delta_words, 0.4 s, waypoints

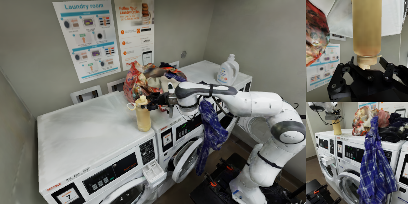R -64 520 695, -95 28 14, -15 0 -99, 88. Camera 752, 0 60 80, 100 0 0

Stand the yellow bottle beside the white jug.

R left 11 down 1 away 2 tipaway 0 close 4
